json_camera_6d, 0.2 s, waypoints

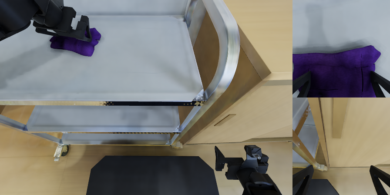R 308 188 470, 8 -44 90, 99 -6 -12, 99. L -234 -201 426, 10 9 99, 97 19 -11, 100. Base. Camera 289, 0 -51 -86
{"right": {"position": [0.308, 0.188, 0.470], "rotation": [-0.110, -0.898, -0.427, 0.990, -0.063, -0.124], "gripper": 0.099}, "left": {"position": [-0.234, -0.201, 0.426], "rotation": [0.202, -0.977, 0.071, 0.975, 0.194, -0.112], "gripper": 0.100}, "base": [0.000, 0.000, 0.000]}

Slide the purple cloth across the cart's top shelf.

{"right": {"position": [0.308, 0.188, 0.470], "rotation": [-0.110, -0.898, -0.425, 0.990, -0.063, -0.123], "gripper": 0.099}, "left": {"position": [-0.223, -0.197, 0.424], "rotation": [0.215, -0.974, 0.070, 0.971, 0.205, -0.122], "gripper": 0.099}, "base": [0.000, 0.000, 0.000]}
